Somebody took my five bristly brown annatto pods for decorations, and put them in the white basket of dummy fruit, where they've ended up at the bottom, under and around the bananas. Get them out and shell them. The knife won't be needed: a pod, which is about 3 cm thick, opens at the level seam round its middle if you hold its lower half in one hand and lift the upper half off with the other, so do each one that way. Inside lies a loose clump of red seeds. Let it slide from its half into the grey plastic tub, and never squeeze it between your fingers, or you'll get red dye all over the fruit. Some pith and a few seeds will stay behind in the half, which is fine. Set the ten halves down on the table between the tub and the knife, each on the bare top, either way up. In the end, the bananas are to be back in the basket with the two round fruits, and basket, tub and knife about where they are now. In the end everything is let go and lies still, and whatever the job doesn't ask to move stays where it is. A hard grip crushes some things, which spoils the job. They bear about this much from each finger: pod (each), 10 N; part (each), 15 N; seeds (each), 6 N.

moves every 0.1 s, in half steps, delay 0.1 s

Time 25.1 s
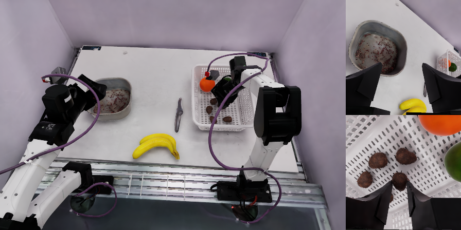C557 R552692387465591524565504576030 L426651372503530595582444515084

R479402468471552502500 L515504496503504505500
R474406460468556499500 L529510494507508509500
R467420450466556499500 L554518490511514518495
R464432446464556498500 L569526488516518525495
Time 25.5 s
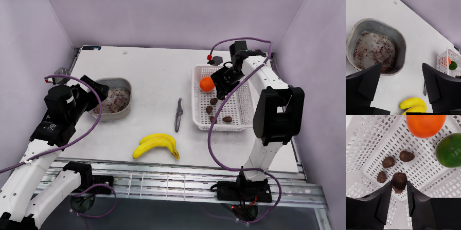C557 R548678388467591525578511562030 L429652371506530595583445512083

R471456449468546497500 L556516492519512523494
R469464453468544495500 L554510494524510526494
R468472457468544495500 L553506498528508527494
R468474461471542493500 L553508496526508526494
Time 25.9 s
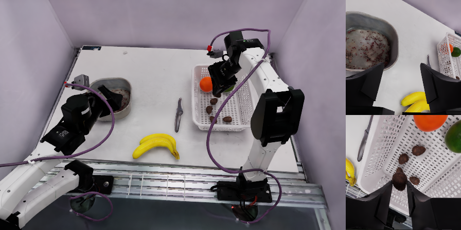C557 R542668384469592522588519543030 L441657368516525595589454497075

R459486461471544493500 L559508495528512527494
R456496459471546493500 L559508497528510527494
R459502461473542494500 L555508496527510524494
R455506465473544494500 L560506489526512526494
